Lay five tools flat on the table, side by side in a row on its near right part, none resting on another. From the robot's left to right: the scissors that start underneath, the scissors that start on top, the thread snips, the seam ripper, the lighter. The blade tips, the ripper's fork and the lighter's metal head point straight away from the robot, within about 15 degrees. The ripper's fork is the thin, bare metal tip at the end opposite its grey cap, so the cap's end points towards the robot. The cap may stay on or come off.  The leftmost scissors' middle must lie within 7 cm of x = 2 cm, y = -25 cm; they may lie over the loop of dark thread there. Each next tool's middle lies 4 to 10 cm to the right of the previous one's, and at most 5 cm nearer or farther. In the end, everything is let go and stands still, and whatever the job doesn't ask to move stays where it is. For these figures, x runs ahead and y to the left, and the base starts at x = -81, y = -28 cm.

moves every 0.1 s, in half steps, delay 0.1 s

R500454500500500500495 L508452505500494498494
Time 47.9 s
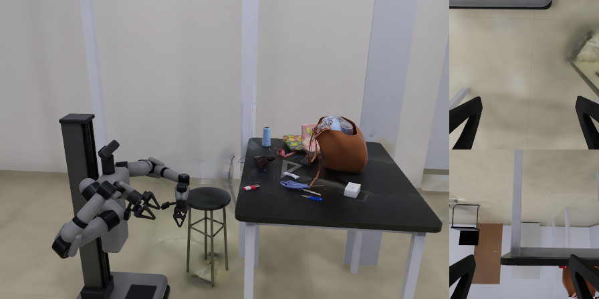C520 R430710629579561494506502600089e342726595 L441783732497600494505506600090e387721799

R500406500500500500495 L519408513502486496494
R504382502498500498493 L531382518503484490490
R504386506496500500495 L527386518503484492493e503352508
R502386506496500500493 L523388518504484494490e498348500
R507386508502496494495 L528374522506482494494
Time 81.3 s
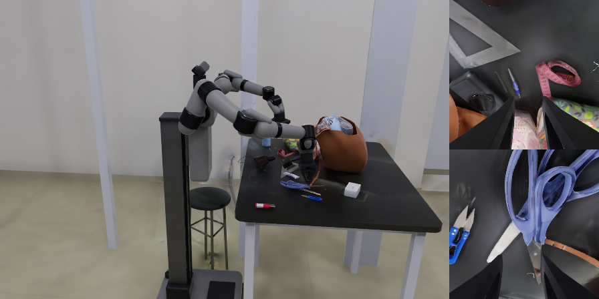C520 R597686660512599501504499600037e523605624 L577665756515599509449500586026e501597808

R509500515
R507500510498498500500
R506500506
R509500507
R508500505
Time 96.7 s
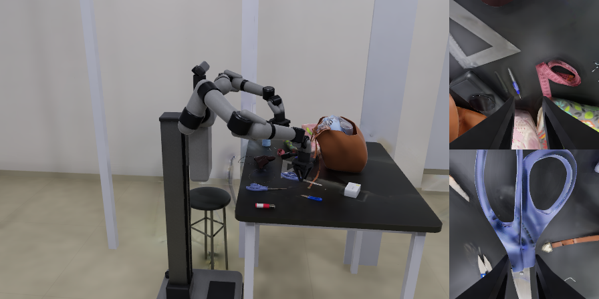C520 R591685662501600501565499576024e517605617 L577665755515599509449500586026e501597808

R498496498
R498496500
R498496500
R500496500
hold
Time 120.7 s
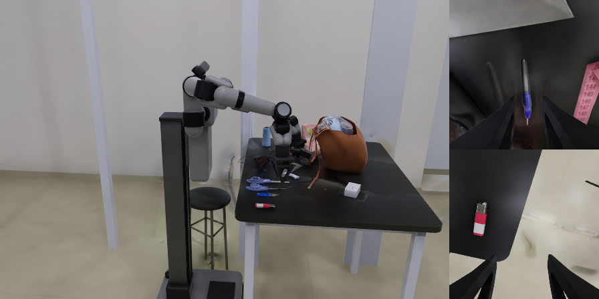C520 R556655598501600501518500402048e486572612 L599694761508599510432499574026e517623798

L504506500
L502510500
L502512498
L502508496
L500510496
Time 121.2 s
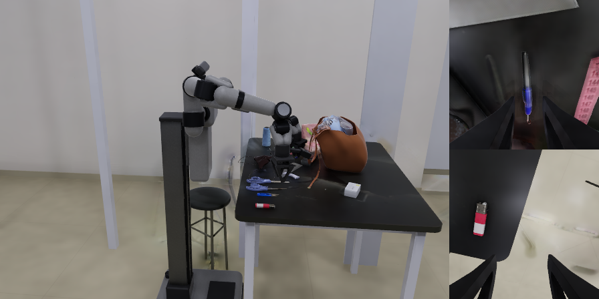C520 R556655598501600501518500402048e486572612 L600694762510599510432499573026e517623798

L500512496e504494498
L500512496e504492498
L500510496
L500500500500500500500
L500500500500500500500
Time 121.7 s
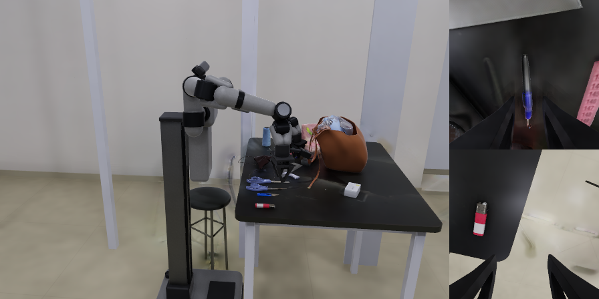C520 R556655598501600501518500402048e486572612 L600696762510599510432499573026e517623798

hold
hold
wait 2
L500500500500500500474
L500500500500500500474
L500500500500500500489
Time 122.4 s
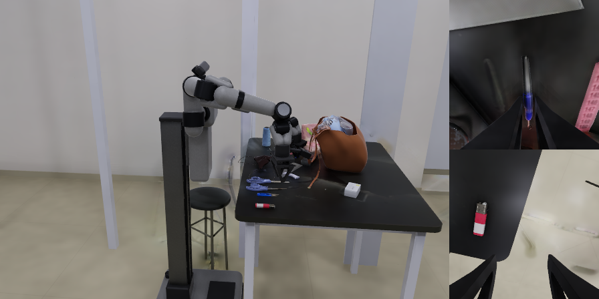C520 R556655598501600501518500402048e486572612 L600696762510599510432499573010e517623798

L500500500500500500494
L500500500500500500494
L498500500500500500494
L496484500
L494464498
L483436489
L477414482
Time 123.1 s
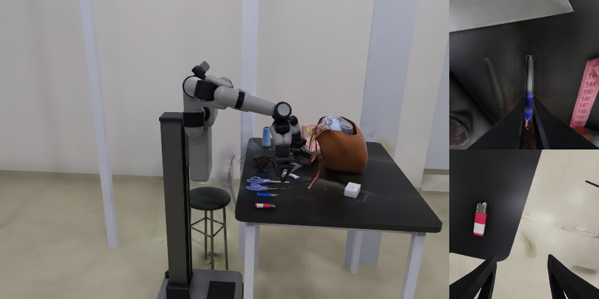C520 R556655598501600501518500402048e486572612 L599692761509599510432499574007e516621799

L466412454
L453422435
L444430420e496444500
L448428422e502442496
L475446460
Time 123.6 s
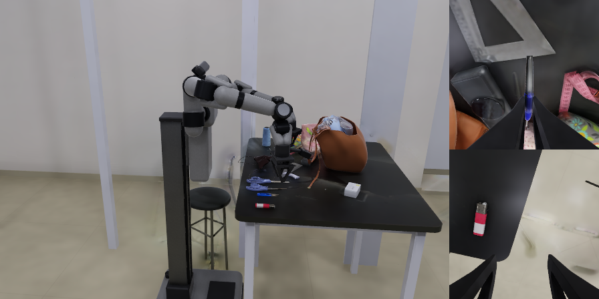C520 R556655598501600501518500402048e486572612 L587672745509599510432499573007e514609801

L495474486
L498500504
L496504504
L494502502
L494500500
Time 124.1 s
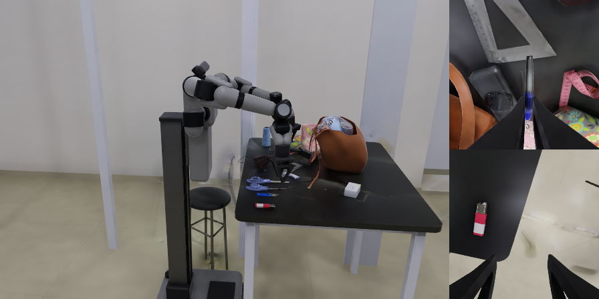C520 R556655598501600501518500402048e486572612 L587668743511599510433500574007e515606801

hold
hold
hold
L500502494e504502498
L500510478496502502494e511510491
L502518454494508502494e523520482
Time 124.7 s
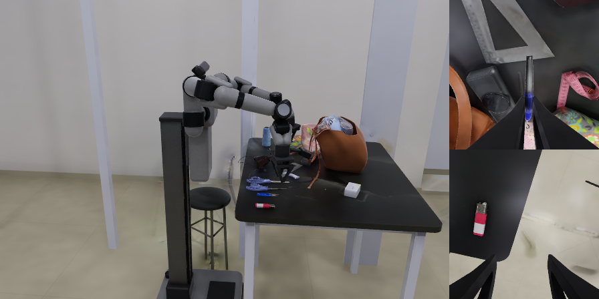C520 R556655598501600501518500402048e486572612 L586668743510599510432500573007e515606800

L504524425492514503494e536530471
L504528401490518501494e545536460
L503530381488522501494e550540450
L497528364488526501494e555540438
L488526346488530499494e558540425
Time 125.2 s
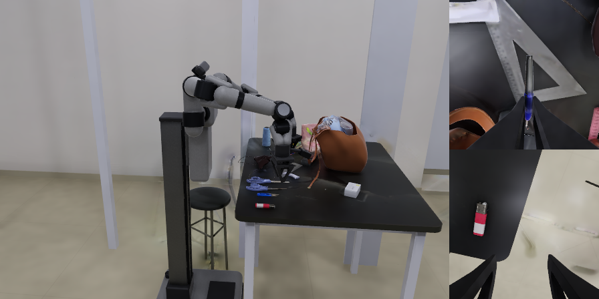C520 R556655598501600501518500402048e486572612 L585678723504600502441501580007e524615792

L477522331490532499494e557536413
L466518324490536497494e555532403
L456512323490538495494e548526396
L444506324491538493494e542520390
L437500330493538490494e533512387
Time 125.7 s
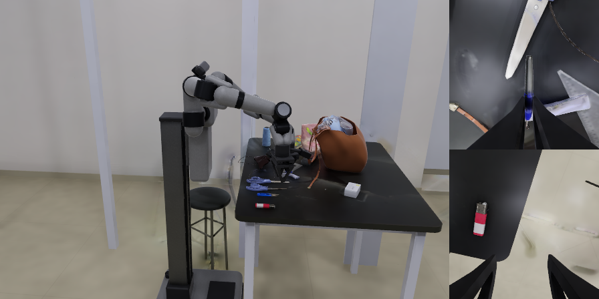C520 R556655598501600501518500402048e486572612 L573687679502600494467506594007e537624767

L431492337495540488494e525504386
L430488351495538486494e518498390
L429484367495536486494e510492399
L433484385497532486494e503490409
L442480402497528486494e498488420
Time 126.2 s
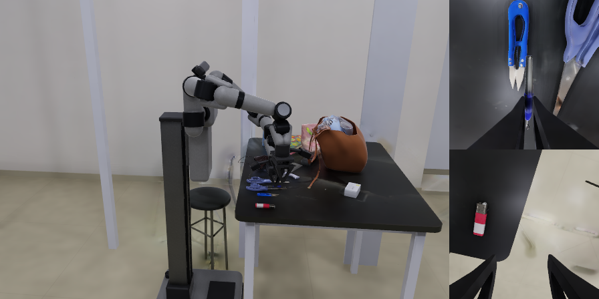C520 R556655598501600501518500402048e486572612 L557687648506599491495509599007e542625744

L450482420495524486494e497486436
L463484441495518488494e496488454
L481488465497512492494e498490470
L497492482498506494494e499494486
L503494492
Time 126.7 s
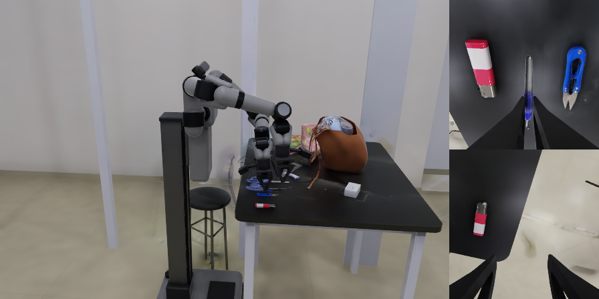C520 R556655598501600501518500402048e486572612 L546685634511599489510510599007e541624732

L504496496
L504496496
L504496496
L504496494
L502496496
L502496498
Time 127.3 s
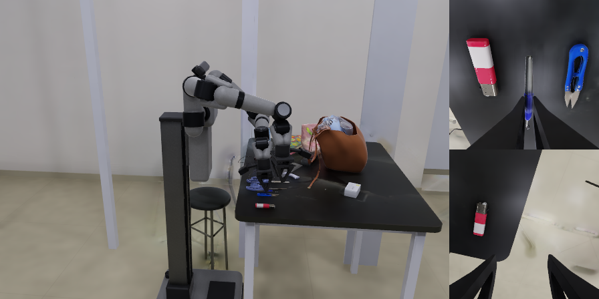C520 R556655598501600501518500402048e486572612 L547685634512599488511511599007e541624731

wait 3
L500506498
L500514498
L498518500
L498516500e500490494
L498514500e499488492
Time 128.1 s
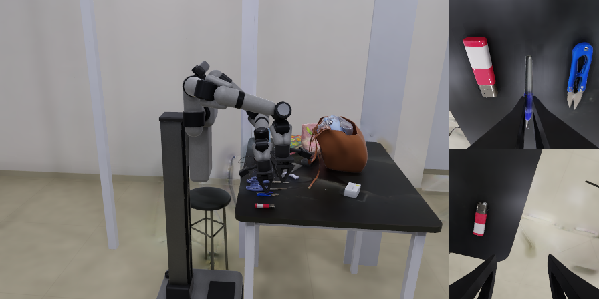C520 R556655598501600501518500402048e486572612 L547687633514598487512511599007e541623731

L500512502
L500506500
L498510502
L498510500
L498512500
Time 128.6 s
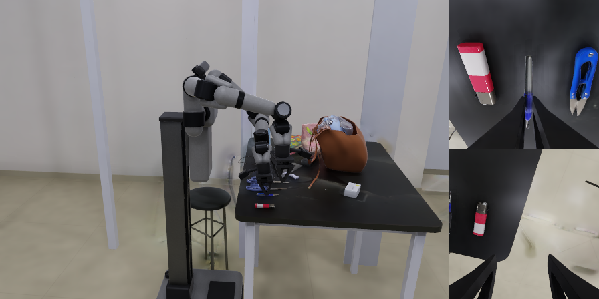C520 R556655598501600501518500402048e486572612 L548690634514598488512511599007e541623730

L496512500
L496512500
L500510500e500496494
L500510500e500496494
L500510502
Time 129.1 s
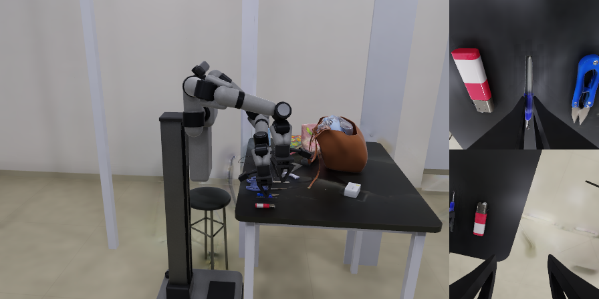C520 R556655598501600501518500402048e486572612 L547692633514598487513511599007e540623730

L500508500
L498512502
L498508500
L498504500
hold
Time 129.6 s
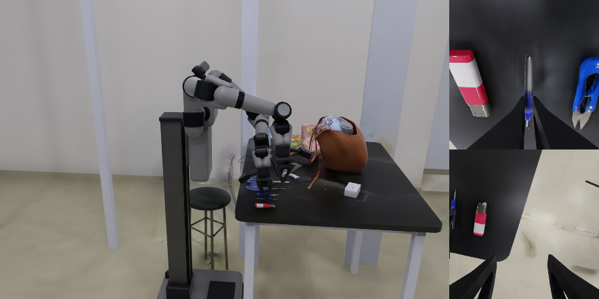C520 R556655598501600501518500402048e486572612 L547694633514598488512511599007e540623729

hold
hold
hold
L498500500500498502516
L498500500502498502516
L498498500502498502513
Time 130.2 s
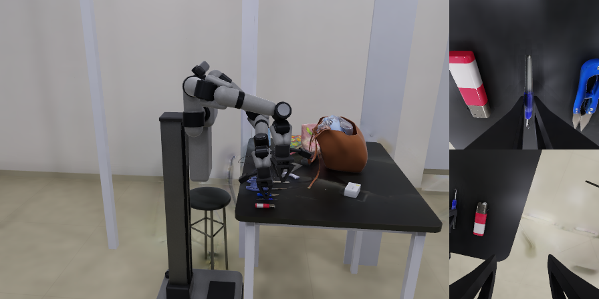C520 R556655598501600501518500402048e486572612 L547694633513598488511511599020e540623729

L498498500
hold
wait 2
L500480502
L502462504
L508434519502500504505
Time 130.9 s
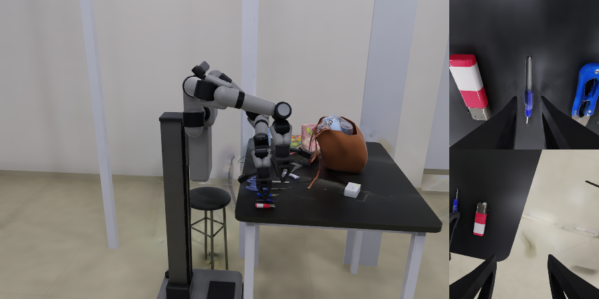C520 R556655598501600501518500402048e486572612 L546693633512599489511510599022e540622729

L519422541506496506505
L524422554511496507521
L521428559511498509518e511434539
L523426558511498509527e507424540
L527422558511498507519
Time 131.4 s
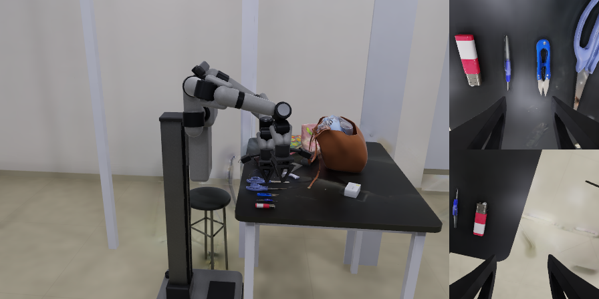C520 R556655598501600501518500402048e486572612 L548675643502600495507505600047e543613737

L522436546506498506519
L515456537506498504510e496440522
L508478521504500502505e495450508
L511488507
hold
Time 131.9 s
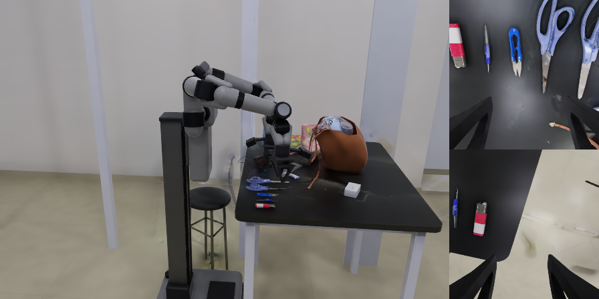C520 R556655598501600501518500402048e486572612 L551662652498600500506500600069e543600742

hold
hold
hold
hold
hold
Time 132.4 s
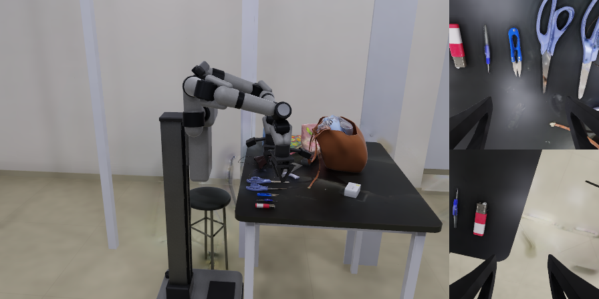C520 R556655598501600501518500402048e486572612 L551662652498600500506500600069e543600743

hold
hold
hold
hold
hold
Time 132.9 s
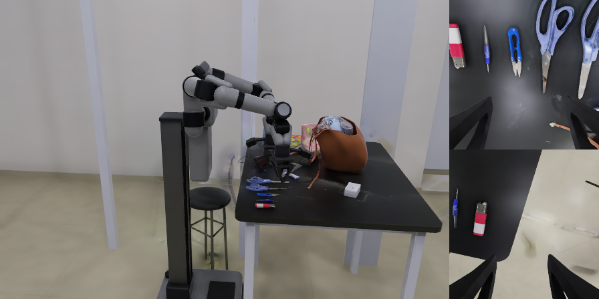C520 R556655598501600501518500402048e486572612 L552662652498600500506500600069e543600743

hold
hold
hold
hold
hold
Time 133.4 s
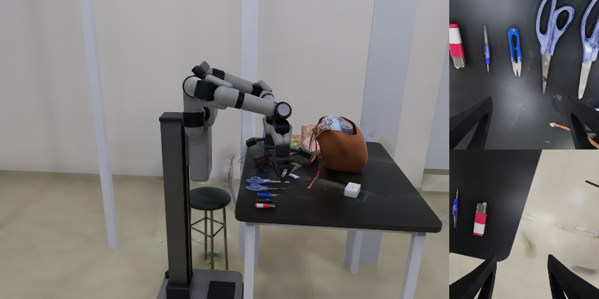C520 R556655598501600501518500402048e486572612 L552662652498600500506500600069e543600743

done
